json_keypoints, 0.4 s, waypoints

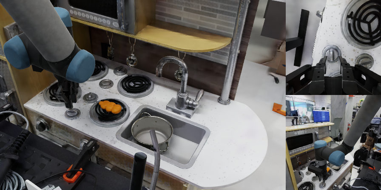R 547 133 59, 0 1 -100, 96 28 0, 24. Camera 21 -460 701, 66 40 -63, 52 -85 0
{"arm": {"points": [547.7, 131.3, 178.7, 526.1, 126.3, 58.7, 568.6, 138.8, 58.7]}}

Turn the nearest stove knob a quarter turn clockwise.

{"arm": {"points": [545.6, 131.7, 166.0, 523.3, 126.3, 46.1, 565.7, 138.7, 45.8]}}
